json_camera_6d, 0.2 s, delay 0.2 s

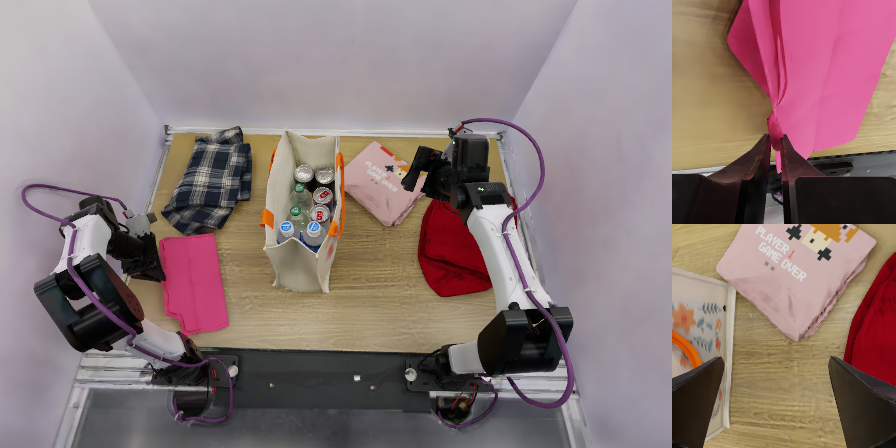R 206 -97 873, -20 -35 92, 94 21 28, 84. L -447 130 929, 21 37 90, 95 -29 -10, 9. Camera 957, 0 -47 -88
{"right": {"position": [0.206, -0.097, 0.873], "rotation": [0.285, -0.915, -0.285, 0.939, 0.206, 0.277], "gripper": 0.084}, "left": {"position": [-0.447, 0.130, 0.929], "rotation": [-0.222, -0.883, 0.414, 0.952, -0.288, -0.103], "gripper": 0.009}}

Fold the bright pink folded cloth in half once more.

{"right": {"position": [0.205, -0.097, 0.873], "rotation": [0.285, -0.915, -0.286, 0.939, 0.205, 0.278], "gripper": 0.084}, "left": {"position": [-0.440, 0.141, 0.929], "rotation": [-0.223, -0.866, 0.446, 0.944, -0.306, -0.121], "gripper": 0.000}}
